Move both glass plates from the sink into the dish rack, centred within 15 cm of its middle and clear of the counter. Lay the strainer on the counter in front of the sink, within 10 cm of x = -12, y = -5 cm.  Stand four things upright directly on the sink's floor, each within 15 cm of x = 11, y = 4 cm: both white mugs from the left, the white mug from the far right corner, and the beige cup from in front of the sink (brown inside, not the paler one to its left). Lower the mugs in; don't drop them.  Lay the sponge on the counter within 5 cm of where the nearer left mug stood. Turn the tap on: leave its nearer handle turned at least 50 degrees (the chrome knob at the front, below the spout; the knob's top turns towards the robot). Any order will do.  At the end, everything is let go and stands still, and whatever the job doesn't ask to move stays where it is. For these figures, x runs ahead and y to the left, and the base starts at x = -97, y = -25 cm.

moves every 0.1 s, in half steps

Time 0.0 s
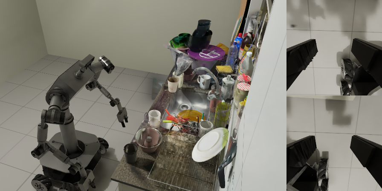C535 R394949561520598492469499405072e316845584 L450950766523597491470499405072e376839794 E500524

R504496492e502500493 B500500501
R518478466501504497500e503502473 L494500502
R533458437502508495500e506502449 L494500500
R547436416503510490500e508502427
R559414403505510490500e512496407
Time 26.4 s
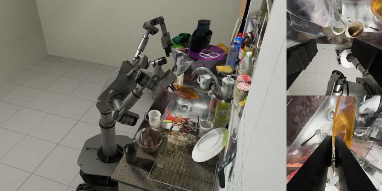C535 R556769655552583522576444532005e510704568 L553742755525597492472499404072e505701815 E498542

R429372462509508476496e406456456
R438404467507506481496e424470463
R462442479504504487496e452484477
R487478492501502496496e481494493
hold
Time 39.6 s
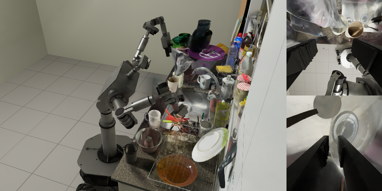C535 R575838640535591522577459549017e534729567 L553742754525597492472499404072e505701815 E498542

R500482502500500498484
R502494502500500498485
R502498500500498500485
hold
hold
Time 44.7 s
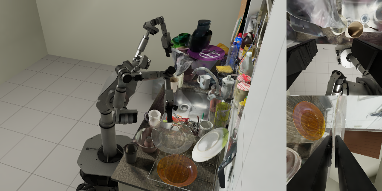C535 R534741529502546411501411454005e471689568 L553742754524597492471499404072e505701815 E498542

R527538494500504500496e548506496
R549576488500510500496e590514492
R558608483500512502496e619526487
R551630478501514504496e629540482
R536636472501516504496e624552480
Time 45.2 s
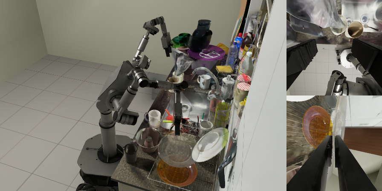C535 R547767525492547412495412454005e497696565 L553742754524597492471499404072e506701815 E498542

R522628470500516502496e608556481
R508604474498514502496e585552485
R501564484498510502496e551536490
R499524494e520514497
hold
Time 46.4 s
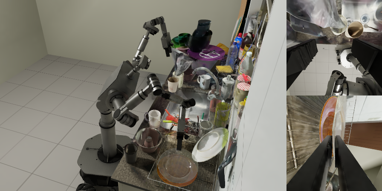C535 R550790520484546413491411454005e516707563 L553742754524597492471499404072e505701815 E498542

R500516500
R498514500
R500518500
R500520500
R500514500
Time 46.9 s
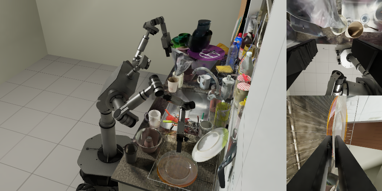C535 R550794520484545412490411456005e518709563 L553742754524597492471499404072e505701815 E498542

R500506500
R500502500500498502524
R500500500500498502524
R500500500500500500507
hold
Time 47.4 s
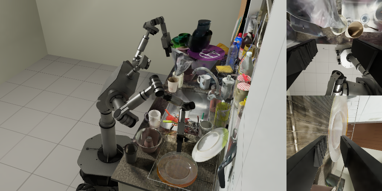C535 R550795520485545412491411455028e519710564 L553742754524597492471499404072e505701815 E498542

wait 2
R502494510
R503486520
R503486522
R505484521
R505482519
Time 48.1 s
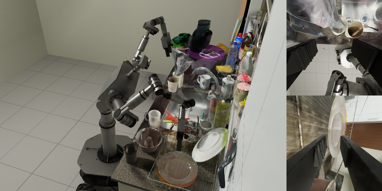C535 R550792525484545412492411456028e518709566 L553742754524597492471499404072e505701815 E498542

R503480520
R502486514
R503496506
hold
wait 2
R496492515506500497500e489492498
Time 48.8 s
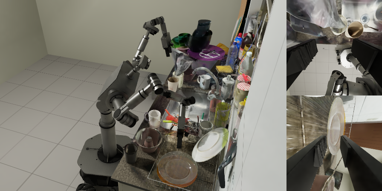C535 R551789528484546413491411455028e516707567 L553742754524597492471499404072e505701815 E498542

R486474553517502491500e465474493
R475448597528504485500e437458488
R459422628537500480500e412448483
R441404639541496479500e391446479
R424394635542492481500e385454478
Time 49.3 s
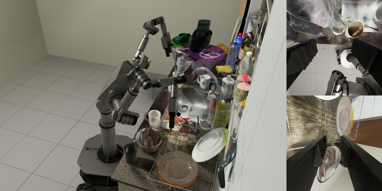C535 R539771558492572431481431430028e498697563 L553742754524597492472499404072e505701815 E498542

R415400615536488484500e389466479
R422420583526486488500e408478482
R451452546513490492500e446490490
R480482517503498495500e479496497
R496496503
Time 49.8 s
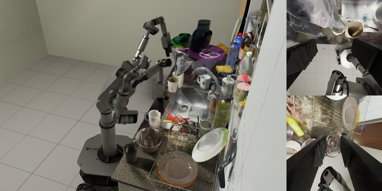C535 R525757573503582443482445419028e481692560 L553742754524597492471499404072e505701815 E498542

hold
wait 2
R506502501e504500499
R525510506501500492500e512502502
R549522515501502484500e521504507
R570532523502504477500e534506513
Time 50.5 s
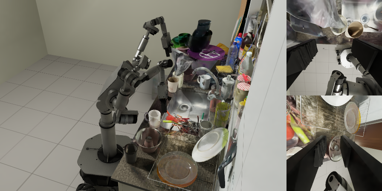C535 R533760575509582444476447419028e485693562 L553742754524597492471499404072e505701815 E498542

R590542532506504471500e545510517
R606552542509504468500e554514520
R618560554513502466500e563518525
R624568567516500463500e569524526
R626576581522500462500e573532529
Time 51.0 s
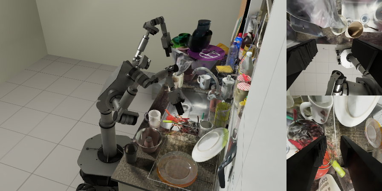C535 R565776590537581454458470414028e500698567 L553742754524597492471499404072e505701815 E498542

R624584596529498463500e576538531
R615590611533496466500e576544531
R601594624538494472500e576552531
R586600636545490479500e573558529
R563600644548490484500e567562528
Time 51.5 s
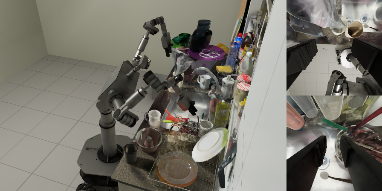C535 R594800625562578488460518410028e520712575 L553742754525597492471499404072e505701815 E498542

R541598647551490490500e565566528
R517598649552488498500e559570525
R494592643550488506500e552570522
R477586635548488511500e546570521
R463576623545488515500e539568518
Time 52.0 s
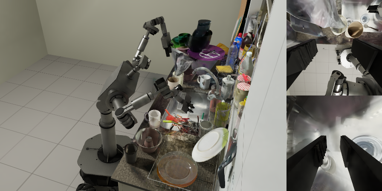C535 R596823664560573533468559426028e534729581 L553742754525597492471499404072e505701815 E498542

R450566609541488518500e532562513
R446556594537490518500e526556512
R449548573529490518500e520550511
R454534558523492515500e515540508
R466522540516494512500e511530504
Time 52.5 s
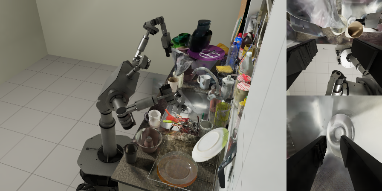C535 R584835685546567558464574443028e540742584 L553742754525597492471499404072e505701815 E498542

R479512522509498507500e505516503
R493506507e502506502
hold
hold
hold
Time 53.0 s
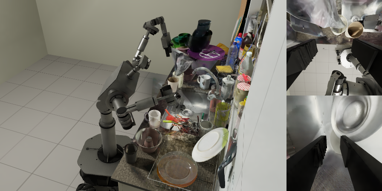C535 R581836688543566561462575446028e541744584 L553742754525597492471499404072e505701815 E498542

hold
R501500492498498502500e497494496
R502500475494498503500e496486486
R503496457491500506500e494478477
R504492449489500508500e493474471
R506488450491502507500e493474469
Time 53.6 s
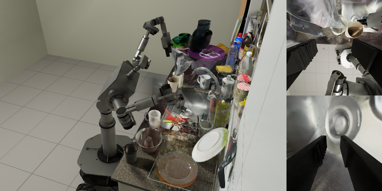C535 R581836680539572557460569440028e540740580 L553742754525597492471499404072e505701815 E498542

R504484461495500505500e492478473
R502488475e495484481
R503496491e497494492
hold
hold
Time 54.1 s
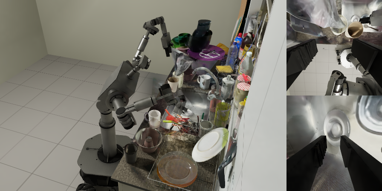C535 R582834675538574556459567438028e539737576 L553742754525597492471499404072e505701815 E498542

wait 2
R499504492498502502500e498496500
R498516474493502505500e494488503
R502520463489500506500e493482505
R506514471492500503500e493484505
R504504489e496492503
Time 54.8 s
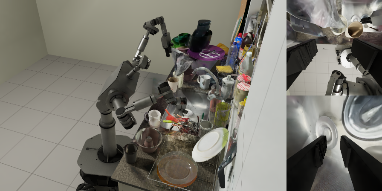C535 R582838669535579551456562435028e538734577 L553742754525597492471499404072e505701815 E498542

hold
hold
hold
hold
R505508505500502500510
R512518510500502500510
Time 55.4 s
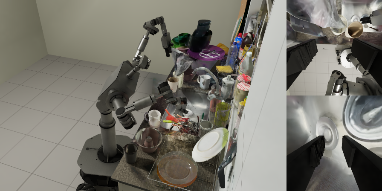C535 R583839670535579551455562435037e538735578 L553742754525597492471499404072e505701815 E498542

R510514511
R506512509
R506514511
R511510517
R514504522502500500500
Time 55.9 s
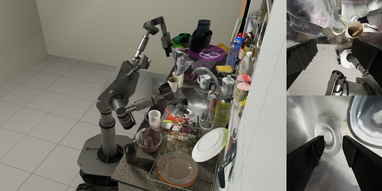C535 R586842673536578551456562435038e539739581 L553742754525597492471499404072e505701815 E498542

R514502524
R514502522502500498500
R510500515
R508500515502500500500
R513500520504500497500
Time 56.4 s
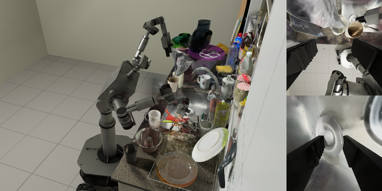C535 R589842678537577553457564437038e541743584 L553742754525597492471499404072e505701815 E498542

R513500516
R511500517504500499500
R514500522506500497500
R511502517
R511500517
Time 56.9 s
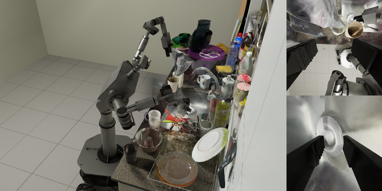C535 R593842683538574555458567439038e541746587 L553742754525597492471499404072e505701815 E498542

R516498522504500497500
R511500520
R511502519504500499500
R514500522504500497500
R511500517
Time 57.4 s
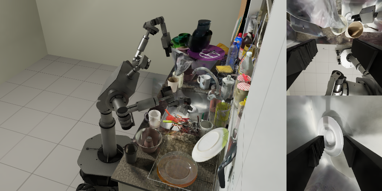C535 R596842689540572557459569441038e542751589 L553742754525597492471499404072e505701815 E498542

R511500517504500497500
R516500522
R511500517502500500500
R511500519504500497500
R514500522504500497500
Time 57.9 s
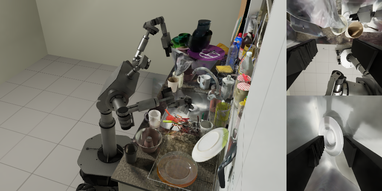C535 R600841694542569559461572443038e542755592 L553742754525597492471499404072e505701815 E498542

R511500519
R511500517504500499500
R513500520504500497500
R511502517
R511500517
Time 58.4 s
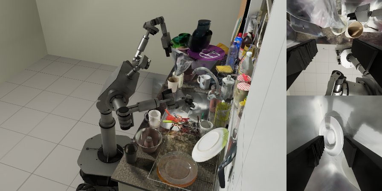C535 R603841698543567560462574444038e542760595 L553742754525597492471499404072e505701815 E498542

R513500516
R506500511
R506500509
R510500511
R508500511
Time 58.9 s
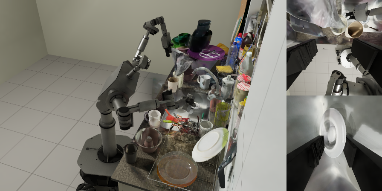C535 R606841701543567560462574444038e542763598 L553742754525597492471499404072e505701815 E498542

R503494504
R498486498
R500490498502500500473
R502496500502500500473
R502500500500500500492
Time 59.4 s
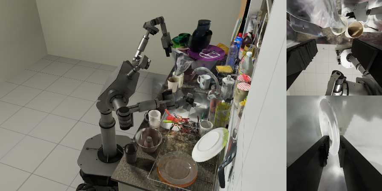C535 R606839702543567561462574445017e542763597 L553742754525597492471499404072e505701815 E498542

R500500500500500500494
R498500500500500500494
R498500500500500500495
R499488496500500500505
R499476492
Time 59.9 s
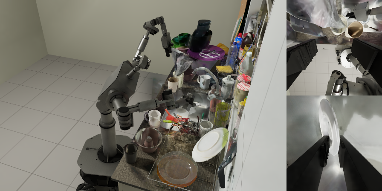C535 R606838702542567561463574445017e542762597 L553742754525597492471499404072e505701815 E498542

R499472492
R499478494
R500488498
hold
hold
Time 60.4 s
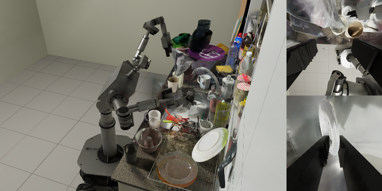C535 R605834701543567561463575445017e542758595 L553742754525597492471499404072e505701815 E498542

hold
R496492499e499492496
R483468497500496500500e498472486
R466440491500494502500e496446472
R449416484500492502500e490426459
R433400476500490500500e482410448
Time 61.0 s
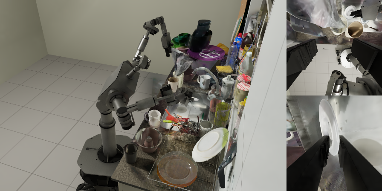C535 R596821698538568563464574443017e540746588 L553742754525597492472499404072e505701815 E498542

R421396464498490500500e473404442
R412402455496490501500e464406437
R405412450496490501500e458412436
R411424449496490501500e454424440
R422442452494492501500e457440446
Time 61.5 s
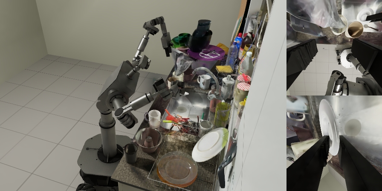C535 R573800687531570564468571437017e532725574 L553742754525597492472499404072e505701815 E498542

R439460461496496499500e465456459
R464476477e478474475
R486490490e491490491
R498498498
hold
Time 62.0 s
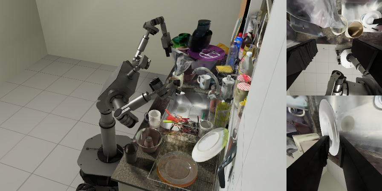C535 R564795681530572563469570435017e526718568 L553742754525597492471499404072e505701815 E498542

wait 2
R464500500498492500500e493494497
R382508498492478503500e477474494
R330518486488470504500e463462494
R365516479490478502500e467468493
R446506488496492499500e485486496
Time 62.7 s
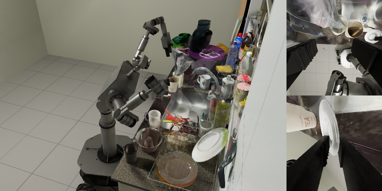C535 R535798679517577562480564426017e521713566 L553742754525597492471499404072e505701815 E498542

R492498499
hold
hold
hold
R500510500
R502522502
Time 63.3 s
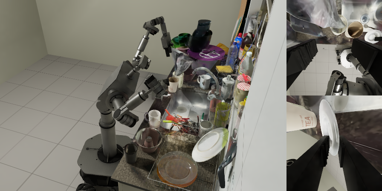C535 R535798679518576562480565426017e521713566 L553742754525597492471499404072e505701815 E498542

R502520500
R500514500
R498516498500498502516
R497520496500498502516
R496520490
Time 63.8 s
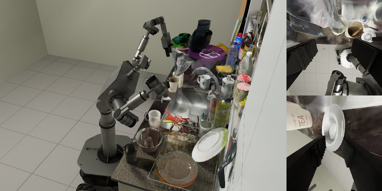C535 R535803679517576562480565426032e522714568 L553742754525597492471499404072e505701815 E498542

R496514485
R496510485
R498508488
R498504488
R498502488
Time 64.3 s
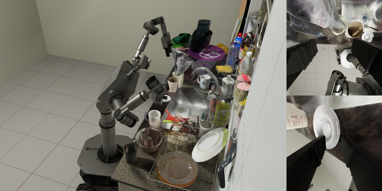C535 R534807675517576562480564426032e522714566 L553742754525597492471499404072e505701815 E498542

R496500488
R496500488
R498500490
R499500492
R499488496500500500506
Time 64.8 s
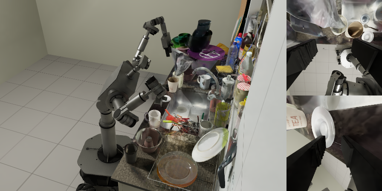C535 R534806672517577562480564426034e521713563 L553742754525597492471499404072e505701815 E498542

R500476498500500500506
R500472498
R500482498
R500494500
Re495494505
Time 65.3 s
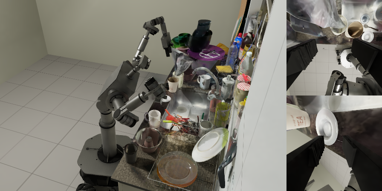C535 R533803671516577562480564426037e520713560 L553742754525597492471499404072e505701815 E498542

hold
hold
hold
hold
R502500500e494494503
R510498496499500496500e496496501
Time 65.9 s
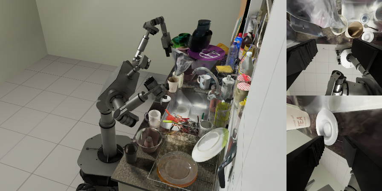C535 R534802671517577562481564426037e519712560 L553742754525597492471499404072e505701815 E498542

R519496491497498492500e499500494
R528492487494496491500e499500492
R538488484492496489500e498500488
R543486479492494487500e498502486
R548486472490492485500e497502482
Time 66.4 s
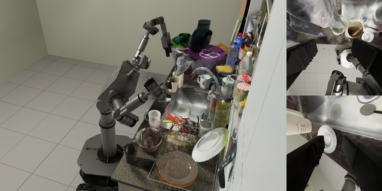C535 R543800667522579558492560421038e519713558 L553742754525597492471499404072e505701815 E498542

R552484468488490486500e497502480
R553482463487490484500e497504478
R556480457487488484500e494504475
R553480453486486486500e494504475
R553478449484486486500e496506474
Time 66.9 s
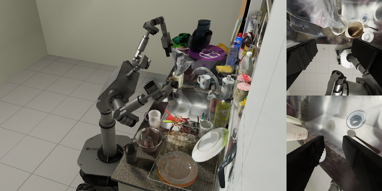C535 R556796656528582550508550414038e518714552 L553742754525597492471499404072e505701815 E498542

R550478444484484488500e496506472
R545480440484482490500e494506473
R541478439484482490500e494508473
R535478438485480492500e494508473
R530478436487478494500e494508473
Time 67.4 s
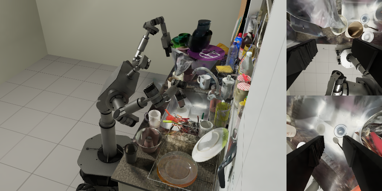C535 R569790637527587540531531410038e517717544 L553742754525597492471499404072e505701815 E498542

R527476439487476496500e492508473
R521478438489476498500e494508475
R515480441491476497500e492510473
R511480442492476499500e492510475
R508480446494476499500e493508479
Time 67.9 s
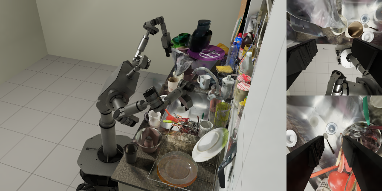C535 R573785620520591536552521417038e515720537 L553742754525597492472499404072e505701815 E498542

R504482449496476499500e493508479
R501482453498476500500e493510481
R499484458498478500500e493508483
R498486464500482500500e494508485
R497486470500482500500e494506487
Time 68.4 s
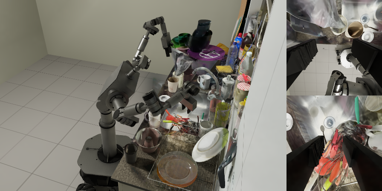C535 R573781608512592536568518430038e514722532 L553742754525597492472499404072e505701815 E498542

R496488474500484500500e496504488
R497490480502488500500e494504491
R498492486502492500500e495502493
R499496494e497502496
Re500500498
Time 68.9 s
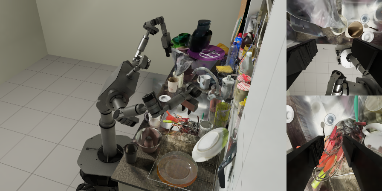C535 R572779603509592537574519435038e513723530 L553742754525597492472499404072e505701815 E498542

hold
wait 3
R504498497500496498500e500500500
R514500486499492496500e502502500
R528502473497488492500e504504501
R538504460494486491500e507504503
